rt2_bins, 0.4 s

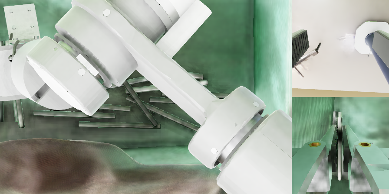R 536 99 46, 5 31 -95, 12 -95 -30, 5. L 450 429 149, -8 3 -100, 2 -100 -4, 74. Camera 516 -79 870, -2 5 -100, 0 -100 -5

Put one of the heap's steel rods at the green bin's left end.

0 128 133 120 128 128 128 252 128 128 128 128 128 128 2
